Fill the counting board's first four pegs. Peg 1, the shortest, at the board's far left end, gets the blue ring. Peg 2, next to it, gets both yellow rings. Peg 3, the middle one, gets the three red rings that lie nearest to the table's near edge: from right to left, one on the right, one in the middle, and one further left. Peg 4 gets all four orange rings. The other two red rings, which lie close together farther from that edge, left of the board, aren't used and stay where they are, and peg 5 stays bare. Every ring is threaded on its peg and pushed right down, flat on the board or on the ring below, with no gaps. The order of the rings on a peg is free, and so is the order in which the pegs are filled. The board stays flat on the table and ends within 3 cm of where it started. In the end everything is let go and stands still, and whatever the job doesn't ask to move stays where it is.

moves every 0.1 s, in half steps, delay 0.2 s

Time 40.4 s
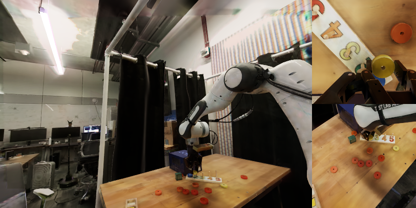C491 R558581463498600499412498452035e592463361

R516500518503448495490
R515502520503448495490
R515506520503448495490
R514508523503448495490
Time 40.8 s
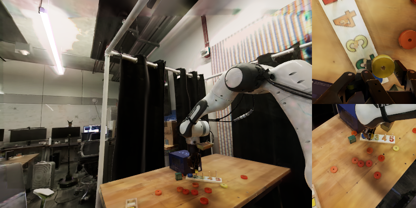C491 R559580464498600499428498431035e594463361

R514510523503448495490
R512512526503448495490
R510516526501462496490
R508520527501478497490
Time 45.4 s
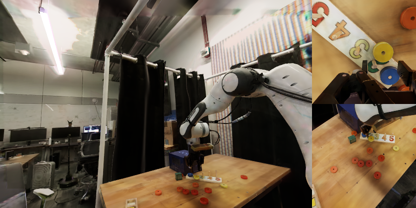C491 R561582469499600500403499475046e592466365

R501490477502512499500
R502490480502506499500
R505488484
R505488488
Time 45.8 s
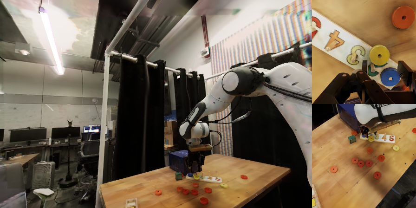C491 R561582467500600500401500487046e592465363

R503486489
R501488491
R500492492
R501496496
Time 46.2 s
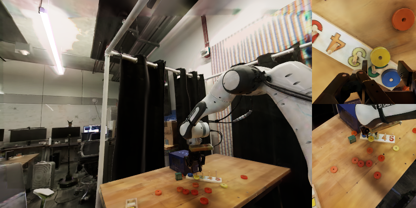C491 R561582466500600500401500488046e592464362

hold
hold
hold
hold
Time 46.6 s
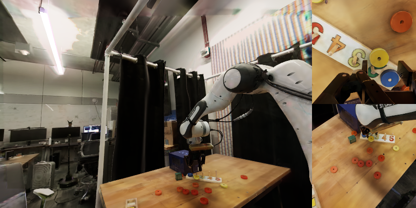C491 R561581465500600501401500488046e592463361

hold
R499512503
R499522503
R499532503
R497538505
R499538509
R497534509
R497530511
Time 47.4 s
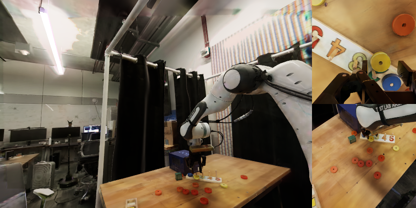C491 R562583464500600500401500489046e592464362

R497528511
R497526509
R497524509
R497524509
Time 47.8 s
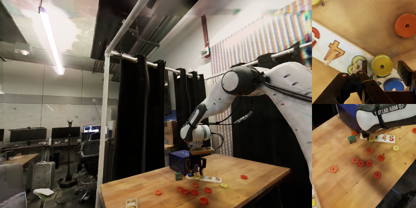C491 R562587464500600500401500489046e591465363

R495518510
R495514510
R495512510
R495510510
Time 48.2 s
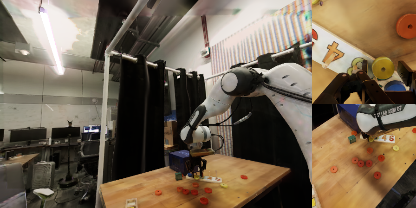C491 R562589464500600500401500489046e591466364

R495510510
R497508509
R496506508
R497502505
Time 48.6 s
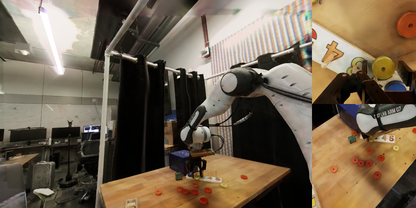C491 R562589465500600500401500489046e591466364

R497500505
R497498505
R497498505
hold
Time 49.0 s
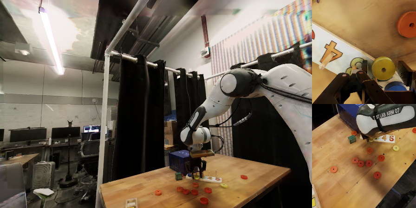C491 R561590465500600500401500489046e590466365

hold
hold
hold
hold
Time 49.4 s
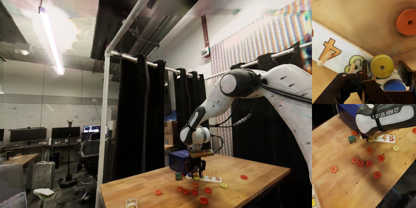C491 R561590466500600501401500488046e590467365

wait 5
R501498497497500499460
R501498497497500499460
R501498497498500501460
R502500499500500500465
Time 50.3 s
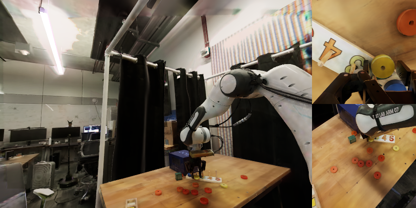C491 R561590466500600500401500488039e590467365

R502500499500500500465
R500500500500500500465
hold
hold
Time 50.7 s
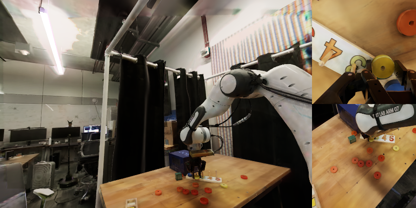C491 R561590466500600500401500488035e590467365

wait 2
R499488498
R499476498
R499466498500488500490
R501458496500476500490
R502458493500466500490
R504460492502458499490
R507464496502454499490
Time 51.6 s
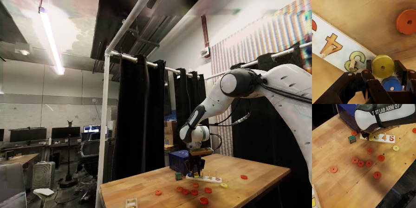C491 R560587466500600499402500481035e591466365

R510468499501452497490
R514474504501450497490
R515478508501450497490
R516484512503450497490
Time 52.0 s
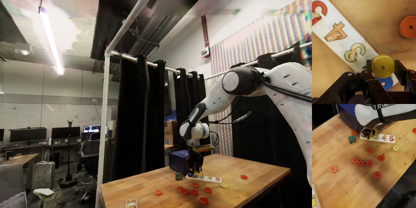C491 R560583466498600499408498460035e592465364

R517488514503450495490
R516494516503450495490
R514498519503452495490
R512502517503464495490
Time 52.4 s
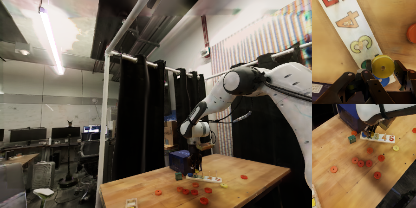C491 R561581468498600499421498438035e593465364

R510508518503478495490
R507514517501490496490
R505514517501494496490
R504510513501496496490
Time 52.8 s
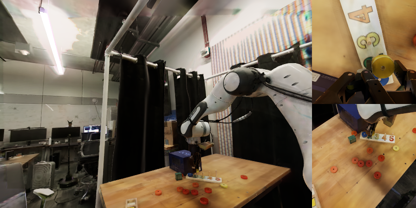C491 R562581469498600499433498426035e594466365

R506506511503498495490
R505502509
R506500506
R506498506
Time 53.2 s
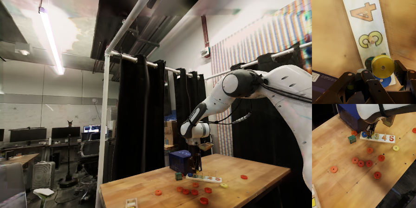C491 R562583470498600499434498425035e594467366

R504500507
R504500505
hold
hold
